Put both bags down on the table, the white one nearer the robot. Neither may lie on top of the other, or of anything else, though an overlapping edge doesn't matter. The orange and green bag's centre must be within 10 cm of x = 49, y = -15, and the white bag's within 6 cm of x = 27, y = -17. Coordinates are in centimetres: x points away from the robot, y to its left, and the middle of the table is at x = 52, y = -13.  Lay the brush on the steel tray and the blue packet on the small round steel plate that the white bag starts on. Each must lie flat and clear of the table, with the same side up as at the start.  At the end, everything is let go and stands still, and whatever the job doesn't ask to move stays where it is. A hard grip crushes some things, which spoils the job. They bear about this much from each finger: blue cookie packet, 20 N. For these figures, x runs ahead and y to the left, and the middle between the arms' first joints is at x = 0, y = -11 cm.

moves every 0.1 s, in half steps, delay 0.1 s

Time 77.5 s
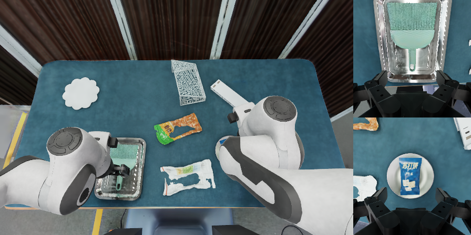C570 R554685289501600500595499532085e559545201 L439685263499599490600500496085e422546181

hold
hold
hold
hold
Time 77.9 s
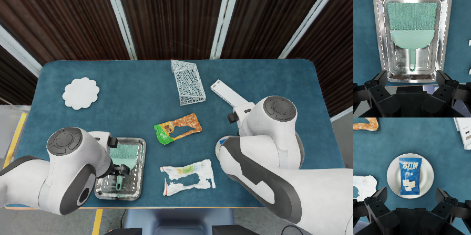C570 R554685289501600500595499532085e559545201 L439685263499599490600500496085e422546181

hold
hold
hold
hold
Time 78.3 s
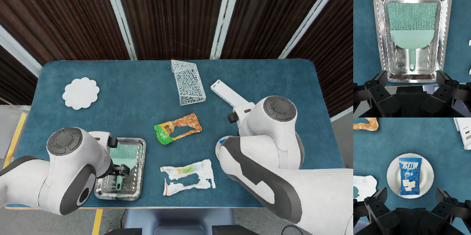C570 R554685289501600500595499532085e559545201 L439685263499599490600500496085e422546181

hold
hold
hold
hold
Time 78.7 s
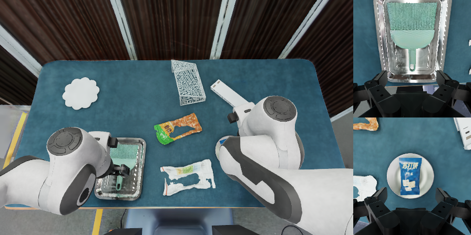C570 R554685289501600500595499532085e559545201 L439685263499599490600500496085e422546181

done
